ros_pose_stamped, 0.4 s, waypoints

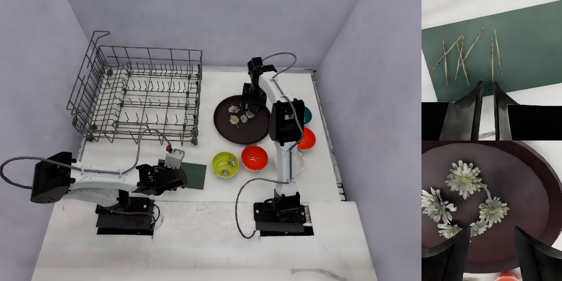R 462 -206 58, 21 -3 -98, -13 -99 0, 58. L 117 123 34, 61 -17 -77, -28 -96 -1, 13. Camera -199 -21 976, 47 0 -88, 4 -100 2
right_pose: {position: {x: 0.4621, y: -0.2062, z: 0.0584}, orientation: {x: 0.992, y: -0.065, z: 0.104, w: 0.008}}
right_gripper: {position: 0.0576}
left_pose: {position: {x: 0.1166, y: 0.1225, z: 0.0343}, orientation: {x: 0.932, y: -0.133, z: 0.334, w: 0.041}}
left_gripper: {position: 0.0127}

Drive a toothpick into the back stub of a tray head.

right_pose: {position: {x: 0.4618, y: -0.2073, z: 0.0584}, orientation: {x: 0.992, y: -0.062, z: 0.109, w: 0.006}}
right_gripper: {position: 0.0579}
left_pose: {position: {x: 0.1195, y: 0.1204, z: 0.0415}, orientation: {x: 0.929, y: -0.129, z: 0.346, w: 0.040}}
left_gripper: {position: 0.0130}
